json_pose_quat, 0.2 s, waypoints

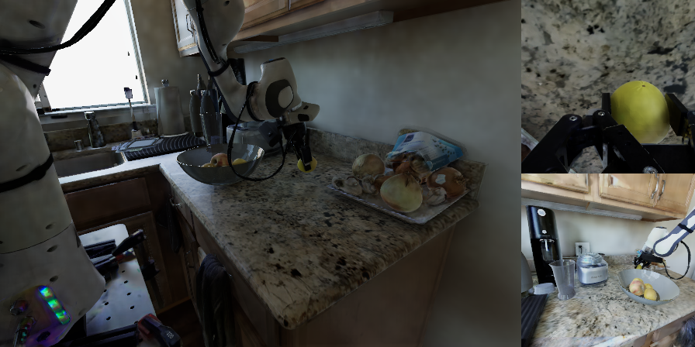R 683 113 54, 35 0 -94, 35 93 13, 54. Camera 114 -480 342, 51 78 -36, 82 -56 -4
{"arm": {"position": [0.683, 0.113, 0.054], "rotation": [0.172, 0.188, 0.966, 0.035], "gripper": 0.054}}

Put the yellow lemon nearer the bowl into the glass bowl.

{"arm": {"position": [0.637, 0.127, 0.118], "rotation": [0.144, 0.237, 0.960, 0.034], "gripper": 0.014}}
